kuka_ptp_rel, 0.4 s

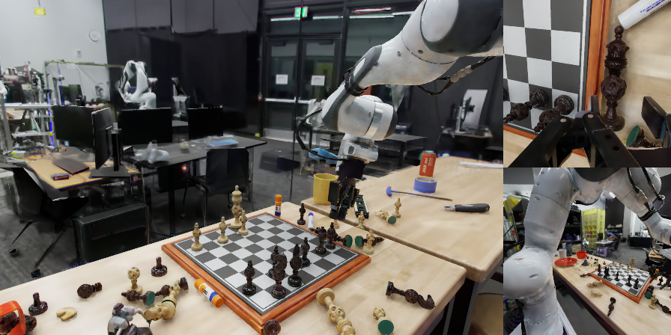R joints -22 21 -14 -108 22 114 130, 501 -273 72, -1 35 -94, 4 -94 -35, 42. Camera 58 465 412, 72 -65 -24, -67 -74 3

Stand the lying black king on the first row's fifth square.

PTP_REL {A1 0.65, A2 1.17, A3 0.18, A4 -2.30, A5 1.13, A6 3.29, A7 -0.84}
GRIP(42.6)
